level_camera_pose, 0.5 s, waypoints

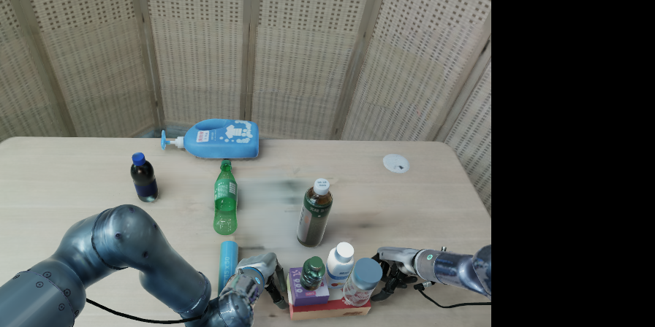R 284 796 359, -79 52 -31, -6 44 90, 38, tips -41 90 115, -60 124 132, -60 81 85, -71 68 75, -75 71 47. L 96 800 346, 62 73 -30, 0 39 92, 40, tips -11 89 122, 4 125 139, 8 93 80, 28 73 79, 49 83 86. Camera 827, 1 74 67, 100 -2 0
R571699340421552469494544590038t500500500i500500500m500500500r500500500l500500500 L524700337562573470500539592040t500500500i500500500m500500500r500500500l500500500

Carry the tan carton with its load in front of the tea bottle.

R578681340421552469494544590099t493481514i502524499 L517681337562573471499538593099t502480514i496526500
